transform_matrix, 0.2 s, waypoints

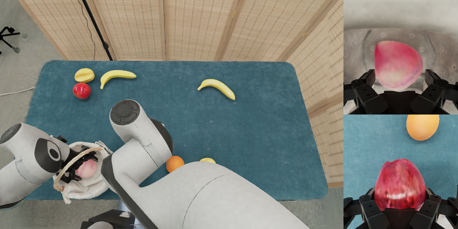R 370 137 138, -3 1 -100, -100 -8 3, 72. L 257 355 59, -17 -32 -93, 87 -50 1, 85. Camera 238 12 851, 36 4 -93, 14 -99 1
right matrix: 0.078 -0.997 -0.028 0.370 -0.997 -0.079 0.010 0.137 -0.012 0.027 -1.000 0.138; gripper: 0.072
left matrix: 0.467 0.869 -0.166 0.257 0.809 -0.495 -0.316 0.355 -0.356 0.013 -0.934 0.059; gripper: 0.085

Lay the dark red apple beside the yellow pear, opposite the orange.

right matrix: 0.078 -0.997 0.001 0.359 -0.997 -0.078 -0.004 0.031 0.004 0.000 -1.000 0.161; gripper: 0.032
left matrix: 0.462 0.871 -0.167 0.261 0.820 -0.491 -0.294 0.366 -0.338 -0.001 -0.941 0.096
